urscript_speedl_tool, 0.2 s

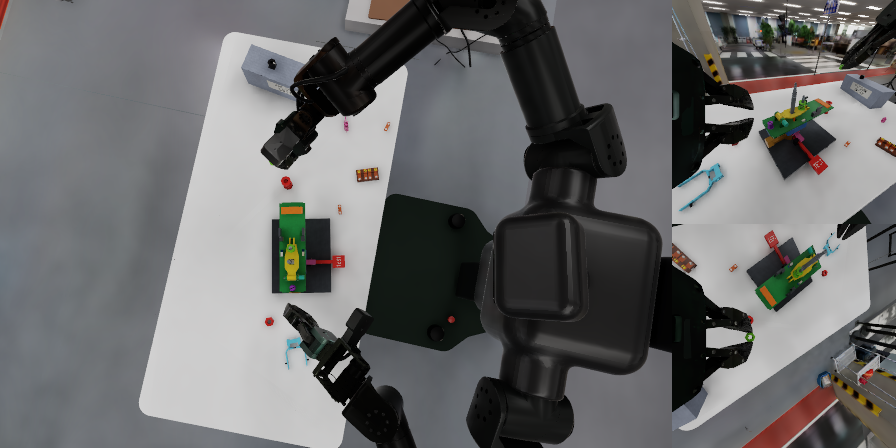R -149 982 268, -47 86 -21, -72 -24 66, 19. L -106 1025 -106, -56 65 52, 58 75 -31, 18. Camera 1193, 1 99 11, 100 -1 0

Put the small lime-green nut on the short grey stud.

speedl(in_tool([0.090, -0.087, -0.008, 0.22, -0.01, -0.61]), a=5) # right
rq_move(255) # right
speedl(in_tool([0.000, 0.000, 0.000, 0.00, 0.00, 0.00]), a=5) # left
rq_move(209) # left
